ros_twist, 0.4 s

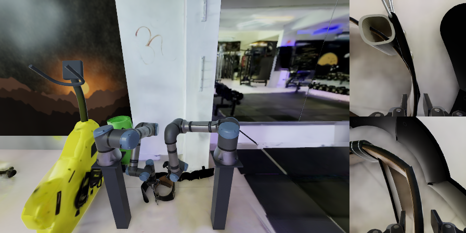R 374 15 110, 19 12 -97, 75 -66 6, 37. L 284 184 82, 1 -3 -100, -13 99 -3, 24. Camera -740 -78 1212, 94 2 -34, 2 -100 -2

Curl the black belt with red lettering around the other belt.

right_twist: {linear: {x: 0.000, y: 0.000, z: 0.001}, angular: {x: 0.00, y: 0.00, z: -0.01}}
right_gripper: {position: 0.030}
left_twist: {linear: {x: 0.000, y: 0.000, z: -0.001}, angular: {x: 0.00, y: 0.00, z: 0.00}}
left_gripper: {position: 0.024}
